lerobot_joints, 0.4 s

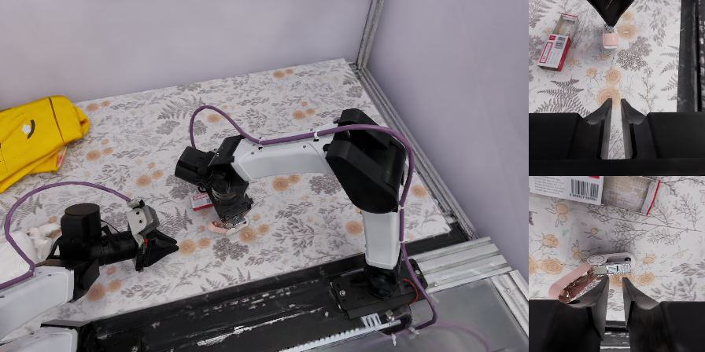R joints 54 107 74 -47 16 38, 228 -32 55, 33 -1 -94, 23 -97 9, 19. L joints -19 66 11 18 55 29, 185 115 65, 19 -91 -36, -98 -21 1, 12. Camera -194 5 795, 56 -15 -81, -25 -97 0
{"right_j1.pos": 53.8, "right_j2.pos": 106.7, "right_j3.pos": 74.5, "right_j4.pos": -47.2, "right_j5.pos": 15.7, "right_j6.pos": 38.5, "right_grip.pos": 21, "left_j1.pos": -18.6, "left_j2.pos": 66.2, "left_j3.pos": 11.3, "left_j4.pos": 18.4, "left_j5.pos": 55.4, "left_j6.pos": 28.7, "left_grip.pos": 13}

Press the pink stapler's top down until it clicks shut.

{"right_j1.pos": 53.9, "right_j2.pos": 105.9, "right_j3.pos": 74.5, "right_j4.pos": -47.0, "right_j5.pos": 15.4, "right_j6.pos": 38.5, "right_grip.pos": 21, "left_j1.pos": -18.6, "left_j2.pos": 66.2, "left_j3.pos": 11.3, "left_j4.pos": 18.4, "left_j5.pos": 55.4, "left_j6.pos": 28.7, "left_grip.pos": 12}
